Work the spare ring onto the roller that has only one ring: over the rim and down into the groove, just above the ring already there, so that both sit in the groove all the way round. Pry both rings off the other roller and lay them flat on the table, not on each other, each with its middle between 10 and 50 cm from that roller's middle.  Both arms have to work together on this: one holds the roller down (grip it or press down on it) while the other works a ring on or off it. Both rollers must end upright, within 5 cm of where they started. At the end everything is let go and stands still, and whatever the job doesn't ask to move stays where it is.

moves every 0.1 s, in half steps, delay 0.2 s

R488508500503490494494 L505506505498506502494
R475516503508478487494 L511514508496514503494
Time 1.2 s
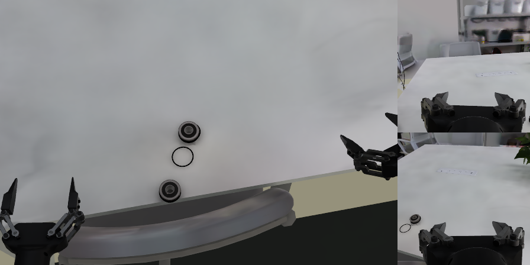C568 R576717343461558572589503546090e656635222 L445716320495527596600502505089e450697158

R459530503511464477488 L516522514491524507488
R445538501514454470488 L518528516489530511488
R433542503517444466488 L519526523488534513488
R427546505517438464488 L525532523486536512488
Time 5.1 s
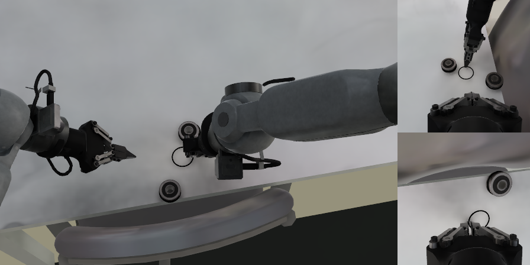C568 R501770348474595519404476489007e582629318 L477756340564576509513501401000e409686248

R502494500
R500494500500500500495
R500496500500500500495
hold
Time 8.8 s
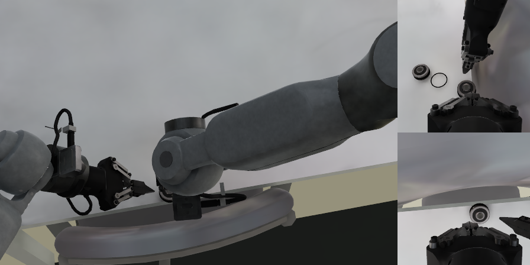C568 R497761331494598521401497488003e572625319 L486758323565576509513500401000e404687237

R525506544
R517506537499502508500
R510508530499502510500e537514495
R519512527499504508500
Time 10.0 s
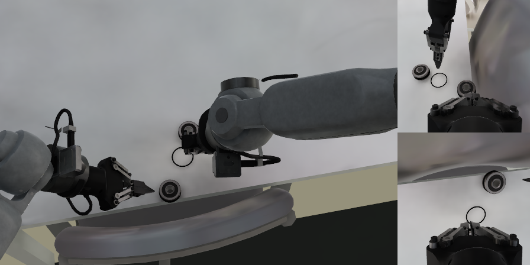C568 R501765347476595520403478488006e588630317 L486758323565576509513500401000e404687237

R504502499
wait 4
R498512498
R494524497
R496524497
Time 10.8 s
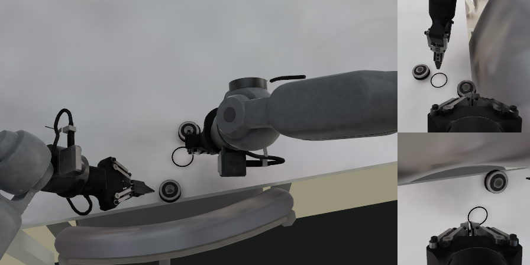C568 R502766348474595519404475489006e589632317 L486758323565576509513500401000e404687237

R496518499
R498510502
R498508502
R498506502
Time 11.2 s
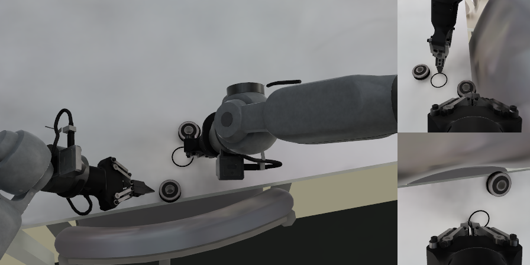C568 R501770347474595519404475489006e588634317 L486758323565576509513500401000e404687237

R498506502
R500506500500500500495
R500508498500500500495
R500506498
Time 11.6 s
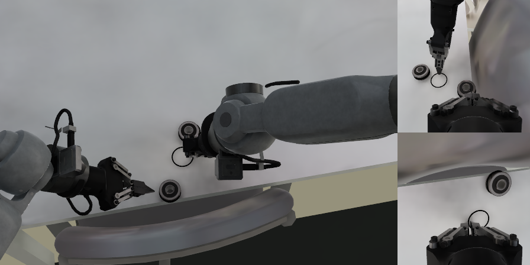C568 R501770348474595519404475489004e587634317 L486758323565576509513500401000e404687237

R500506498
R504494499
R506484499
R507466491501500494508
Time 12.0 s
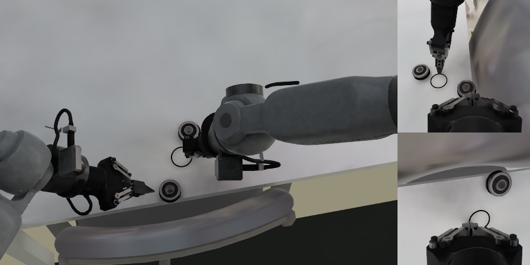C568 R501771348473594519404475489001e587634317 L486758323565576509513500401000e404687237

R506450487502500488500
R497464490501500494500
R490482501
hold
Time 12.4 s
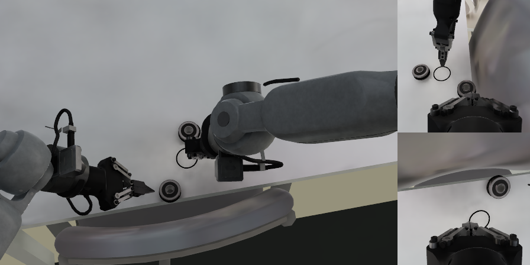C568 R503765345478596519403480489001e588630317 L486758323565576509513500401000e404687237

hold
R496490471501500492500
R495482447502500486500
R484480435502496488500
R487482448501498492500
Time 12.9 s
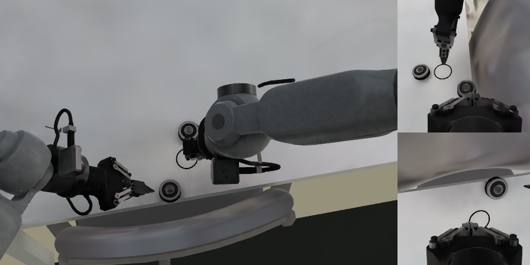C568 R503763342483596520402484490001e587628317 L486758323565576509513500401000e404687237

R490490470
R489492478501498494500
R489494478503500492500
R481492473501498494500
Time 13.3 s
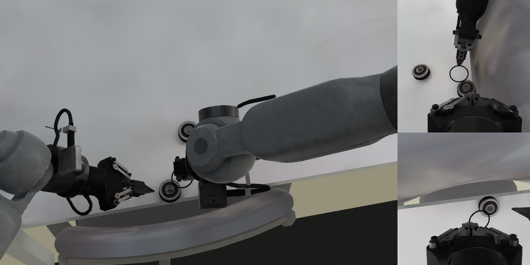C568 R502761334488597520401490490001e582626318 L486758323565576509513500401000e404687237

R487494478501498494500
R488496486
R487500490501498496500
R487504494499500494500
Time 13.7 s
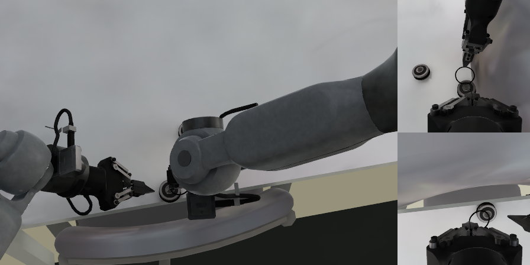C568 R500760330493597522401495489001e577626319 L486758323565576509513500401000e404687237

R482506498
R482508498501500496500e486526502
R492506497e494522501
R491504495
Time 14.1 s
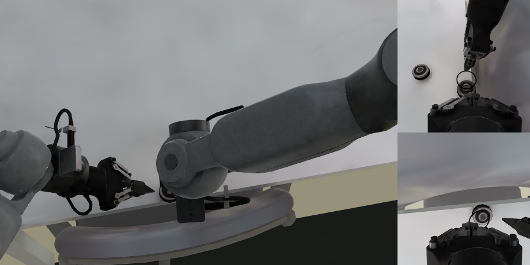C568 R498760329496598522401499489001e573627319 L486758323565576509513500401000e404687237

hold
hold
hold
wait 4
R492504499501500492500 L509508507
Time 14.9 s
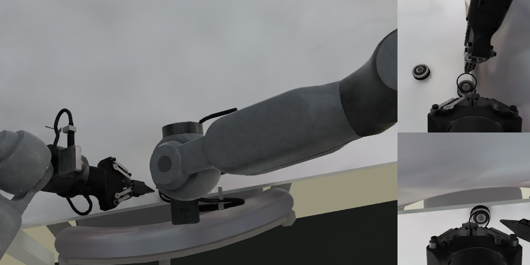C568 R497761329497598522401499489001e571629319 L486758323565576509513500401000e404688237

R482506498502500484500 L518518514
R476510497501498490500 L522520515
R482514498e494532499 L518520514
R498516498e512538500 L515518512
R499518496 L515518508
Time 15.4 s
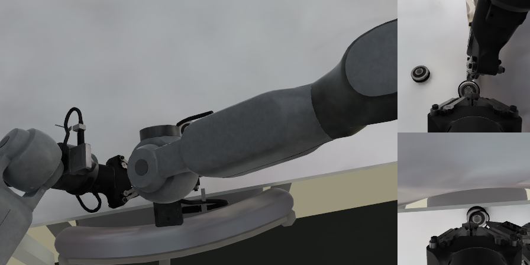C568 R494763329504597523401507489001e565631319 L490762326565576509513500401000e407689239

R504512501 L511516506
R506506503 L510516503
R508502501500500500514e520520499 L508514503
R508502501500500500507e524524499 L508514501
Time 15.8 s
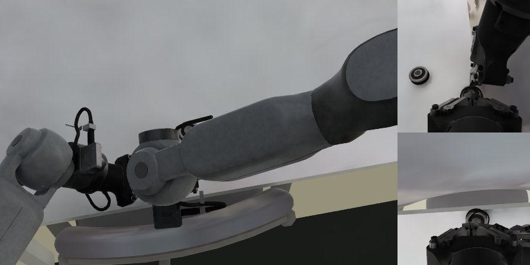C568 R494765328504597522401506489001e566636319 L493765327565576509513500401000e410691241

R504506497 L503512496
R503506496 L495512493
R502504498 L495508495
R502504500 L492506497
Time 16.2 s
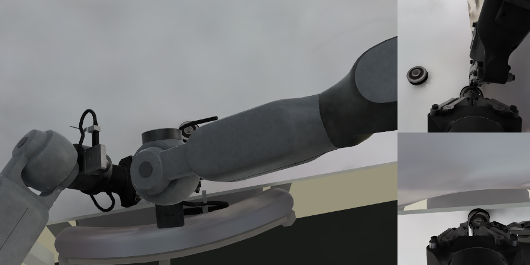C568 R495766328504597523401506489007e569639319 L494767327565575509513501401000e411692242

R500504500500500500495e512520498 L492506497
R500502500500500500495e514524498 L492506497
L494506497
L494506497
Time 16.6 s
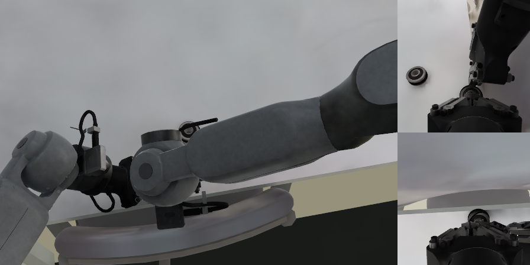C568 R495766329504597523401507489002e570641319 L494767327565575509513501401000e411692241

R506500501 L494506497
R510498501 L494506497
R514498502500500500507e523512497 L494506497
R518500502e525514497 L494506497
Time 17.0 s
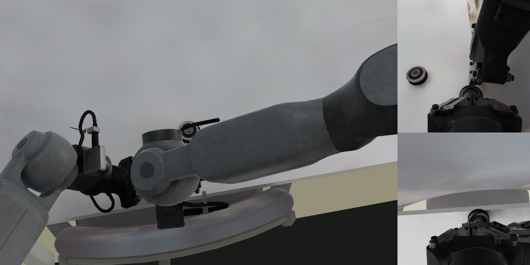C568 R495766328503597522401506489001e571642318 L494767327565575509513501401000e411692241

R520502501 L494506497
R522504503 L494506499
R518506502 L492506499
R518508502 L492506499
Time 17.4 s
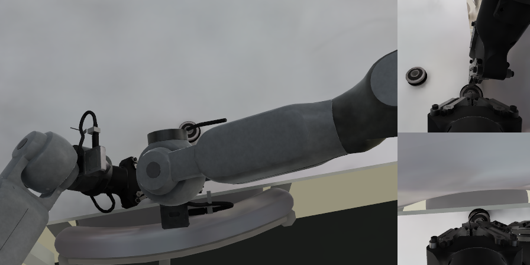C568 R496766328502597522401505488002e574643318 L495767327566575509513501401000e411692241

R518510502 L492506499
R518510502 L492506499
R514510502499502506500e535518494 L494506499
R510512501498502516500e558518491 L494506499
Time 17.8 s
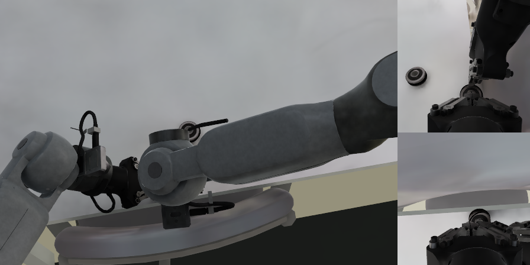C568 R496766328502597522401504488002e575644318 L495767327566575509513501401000e411692241

R510512499497502526500 L496506499
R508510499496500530500 L496508499
R510510497494502533514 L498508498
R511510495493502535507 L499508496
